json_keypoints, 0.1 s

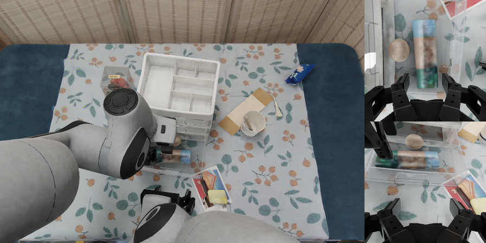R 341 17 44, 62 -20 -76, -16 -98 13, 80. L 461 70 71, -1 -11 -99, -99 12 0, 54. Camera 223 -18 858, 39 1 -92, -1 -100 -1
{"right": {"points": [266.2, 41.4, 135.4, 348.6, 66.1, 38.1, 332.8, -31.4, 50.9]}, "left": {"points": [461.9, 82.8, 190.0, 424.1, 74.7, 70.5, 497.5, 65.5, 70.8]}}

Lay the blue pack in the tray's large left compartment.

{"right": {"points": [266.1, 41.4, 135.2, 348.5, 66.3, 37.9, 332.8, -31.2, 50.6]}, "left": {"points": [466.1, 85.4, 186.4, 425.3, 80.2, 67.8, 498.6, 71.1, 65.9]}}
